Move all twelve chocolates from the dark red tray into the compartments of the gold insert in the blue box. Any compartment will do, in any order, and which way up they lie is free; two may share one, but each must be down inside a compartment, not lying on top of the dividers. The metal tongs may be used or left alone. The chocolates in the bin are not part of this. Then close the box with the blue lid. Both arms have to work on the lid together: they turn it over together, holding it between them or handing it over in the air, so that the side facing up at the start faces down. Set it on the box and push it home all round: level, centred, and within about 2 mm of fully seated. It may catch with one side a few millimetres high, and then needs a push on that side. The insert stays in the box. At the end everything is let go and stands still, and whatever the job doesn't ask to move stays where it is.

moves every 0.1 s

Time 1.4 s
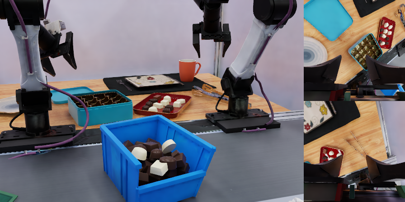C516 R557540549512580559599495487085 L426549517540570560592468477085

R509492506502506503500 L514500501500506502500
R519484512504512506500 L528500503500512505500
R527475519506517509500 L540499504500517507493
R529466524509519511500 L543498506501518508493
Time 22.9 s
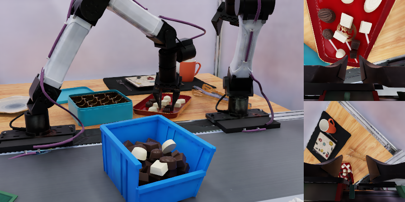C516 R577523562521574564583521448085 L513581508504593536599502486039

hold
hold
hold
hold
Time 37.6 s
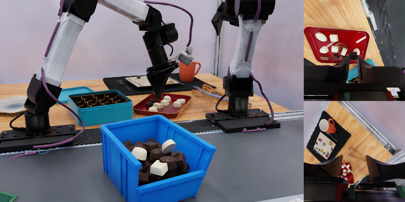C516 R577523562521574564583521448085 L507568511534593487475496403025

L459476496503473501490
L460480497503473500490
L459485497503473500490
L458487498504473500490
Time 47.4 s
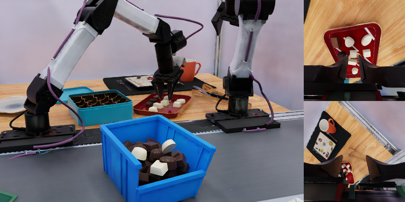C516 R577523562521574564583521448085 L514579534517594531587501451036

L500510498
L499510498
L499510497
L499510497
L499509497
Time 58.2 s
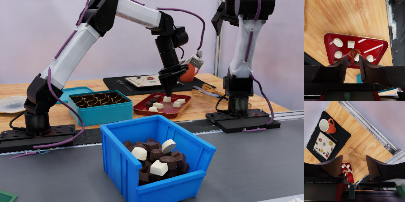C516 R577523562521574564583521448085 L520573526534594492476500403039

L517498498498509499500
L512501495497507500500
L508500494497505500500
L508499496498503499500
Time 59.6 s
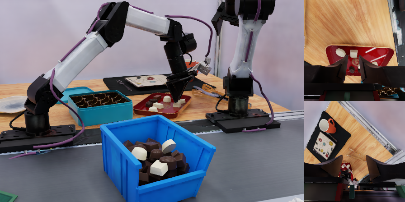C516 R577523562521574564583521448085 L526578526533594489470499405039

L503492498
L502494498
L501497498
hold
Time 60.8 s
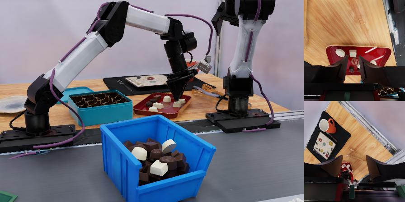C516 R577523562521574564583521448085 L526578525533594487469498405039

L497512500
L499508501
L499506502
L499505502
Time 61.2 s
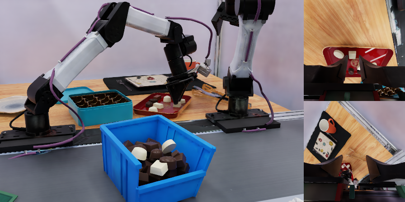C516 R577523562521574564583521448085 L526580525532594487469498405039

L499504501
L499502501
hold
hold
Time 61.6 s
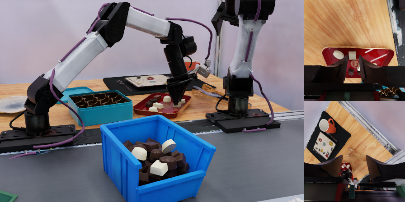C516 R577523562521574564583521448085 L526581525533594487469498405039

hold
hold
L500497501
L501494501
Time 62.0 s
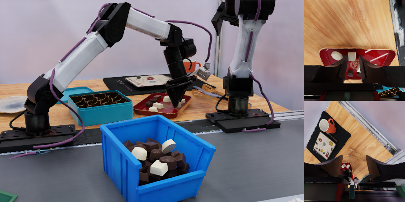C516 R577523562521574564583521448085 L526583524532594487469497405039

L501493501
L501493501
L501493501
L501495501
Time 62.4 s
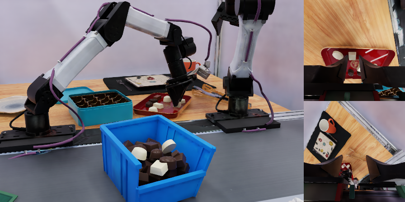C516 R577523562521574564583521448085 L526582524533594487469498405039

L500497501
hold
hold
hold
L500500500499500500475
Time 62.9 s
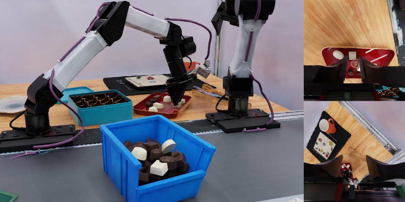C516 R577523562521574564583521448085 L526581525533593487469498405039

L500500500499500500475
L500500499499500500482
L501500500500500500490
L501500500500500500490
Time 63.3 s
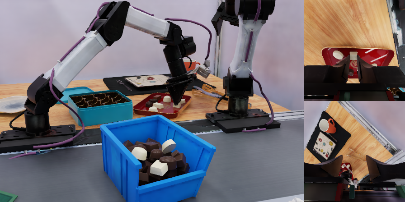C516 R577523562521574564583521448085 L526581524533593487468498405024

L501500501500500500491
L499485500
L497470499500498500490
L480462492500492500490
L462459485499485501490
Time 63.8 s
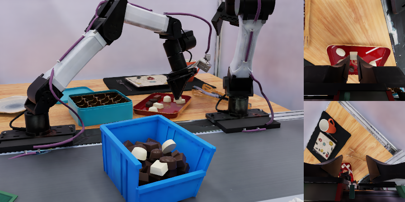C516 R577523562521574564583521448085 L527576525535593488469500405024

L450464481499481501490
L450471487501480500490
L456485495502480500490
L456498496501480502490
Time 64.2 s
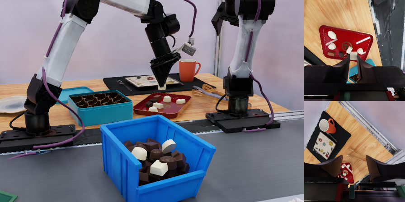C516 R577523562521574564583521448085 L510562516537592492484498401024

L455504495501480503490
L455504494501480503490
L455501494502480502490
L455500495503480502490
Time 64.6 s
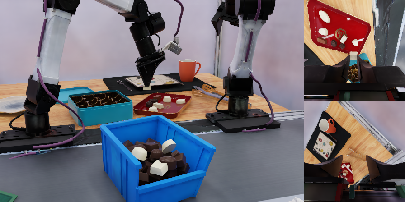C516 R577523562521574564583521448085 L497560511537593497499497400024

L455503495502480502490
L454506494502480503490
L453509493501480503490
L453510492501481503490
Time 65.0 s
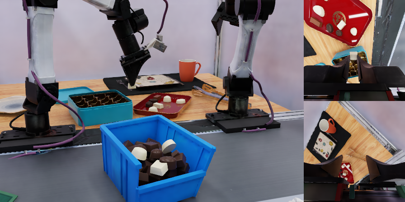C516 R577523562521574564583521448085 L484559507538593503514498401024

L452511492501481503490
L452510492501481503490
L453511491501481503490
L455514492500482504490
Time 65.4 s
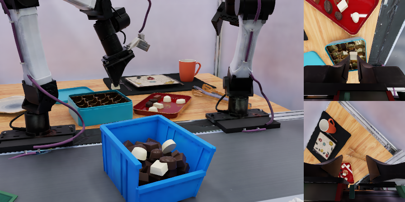C516 R577523562521574564583521448085 L472558504538592509527498404024

L460516493500484504490
L466518494499486504490
L470519495499488505490
L479517498499491504490
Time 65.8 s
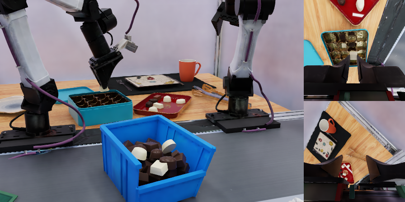C516 R577523562521574564583521448085 L462559500537592514538499408024

L483518499499493504490
L485520500499494504490
L486522499498495504490
L487521500499496504490
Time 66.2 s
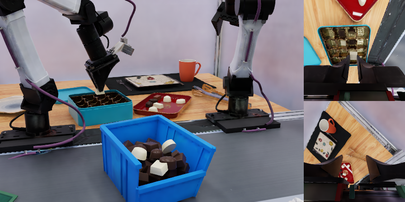C516 R577523562521574564583521448085 L460562499536592514541498409024

L488520501500497504490
L488519501500497503490
L487519501500497503490
L489516502500498503490
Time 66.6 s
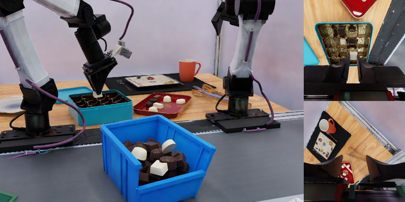C516 R577523562521574564583521448085 L458564499535592515543498410024

L492514501500498503490
L494513501500499503490
L494513501499499503490
L494513500499499503490
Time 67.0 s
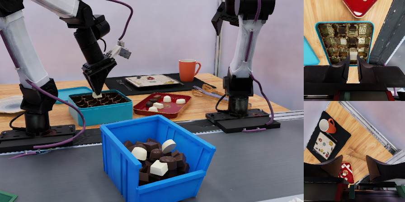C516 R577523562521574564583521448085 L457564499535592515543499410024

L494513500499499503490
L494512500499499503490
L495508502499499503490
L497505503
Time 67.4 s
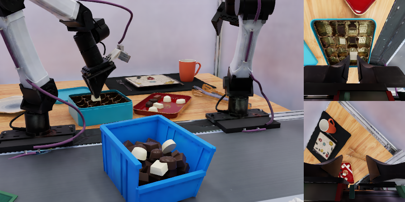C516 R577523562521574564583521448085 L456567499534593514543498410024

L498502502
hold
hold
hold
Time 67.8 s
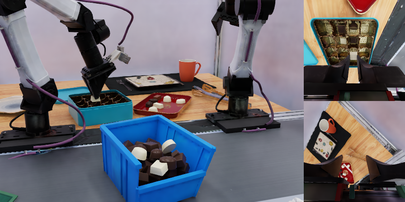C516 R577523562521574564583521448085 L456568499532593514543499410024

hold
L499507499
L498516499
L498520499
L499519500
L502511502
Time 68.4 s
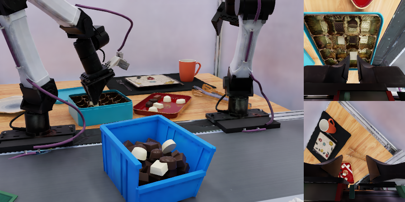C516 R577523562521574564583521448085 L455572498532594513543498410024

L503505503
L502502502
L501502501
L501502500500499500514
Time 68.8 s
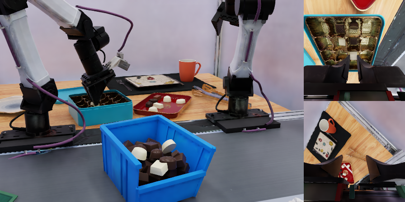C516 R577523562521574564583521448085 L455573499532593515543499410024

L500502499500499500506
L500502499
L500502498
hold
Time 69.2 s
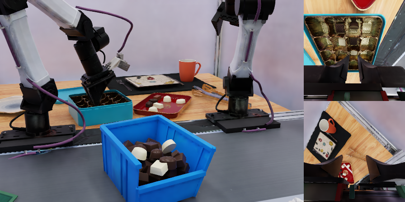C516 R577523562521574564583521448085 L455574499532593515543500410030

hold
hold
L502485500
L503470501
L518460509
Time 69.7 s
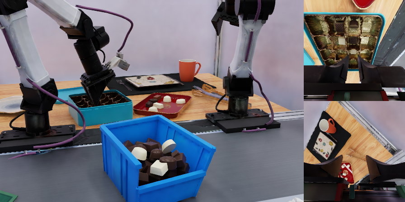C516 R577523562521574564583521448085 L455573499531594514544499410030

L533452518
L542467521
L541486518
L534498516497498502500
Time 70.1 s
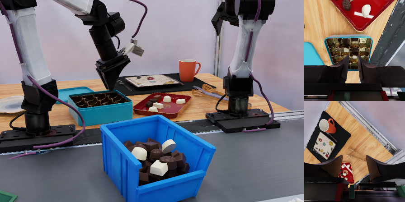C516 R577523562521574564583521448085 L468563506532593515542500409030

L536498518498498501500
L540493524
L542491525502498498500
L543493526503498498505
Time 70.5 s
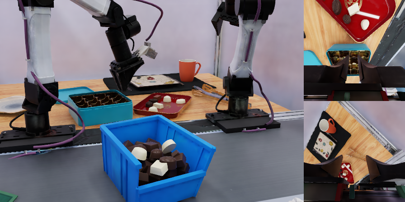C516 R577523562521574564583521448085 L479565511530595512543498410030

L544495526503498498505
L543495526503498498500
L544496527503498497500
L544497526503498497500
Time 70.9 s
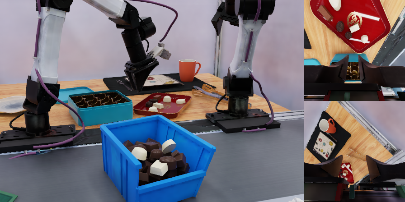C516 R577523562521574564583521448085 L491566517530594513544498410034

L543497525503499498500
L544498525502499498500
L544500525
L540500522
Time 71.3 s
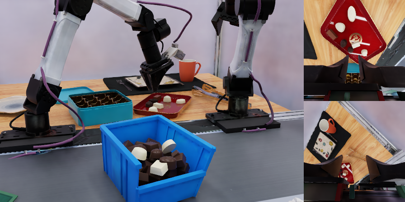C516 R577523562521574564583521448085 L505569525532594515544499410034

L538501520
L537502518
L536501518
L534502516500499501506
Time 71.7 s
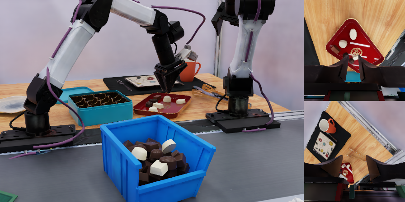C516 R577523562521574564583521448085 L518571533533593516544500410035

L528503513499499501506
L523502510
L518501507
L512498504
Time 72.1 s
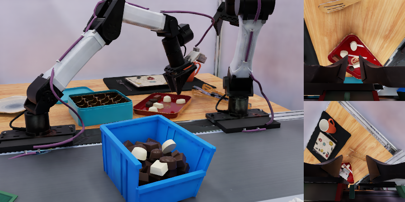C516 R577523562521574564583521448085 L526574537533593516544500410039

L508499502
L505500500
L505502500
L506503500
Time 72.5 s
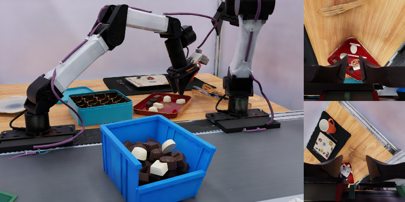C516 R577523562521574564583521448085 L528576538532593515545499411039

L507502501
L507501502
L507501502
L504498501
